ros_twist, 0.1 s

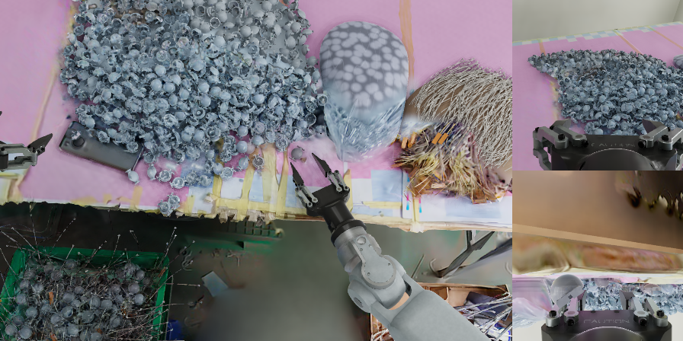R 581 -28 18, 85 47 -24, -48 88 0, 48. L 533 448 233, 74 -31 -60, -36 -93 3, 101. Camera 121 38 1156, 36 2 -93, 6 -100 0

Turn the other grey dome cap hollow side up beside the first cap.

right_twist: {linear: {x: 0.023, y: 0.015, z: -0.013}, angular: {x: 0.00, y: 0.00, z: 0.00}}
right_gripper: {position: 0.049}
left_twist: {linear: {x: 0.000, y: 0.000, z: 0.000}, angular: {x: 0.00, y: 0.00, z: 0.00}}
left_gripper: {position: 0.101}
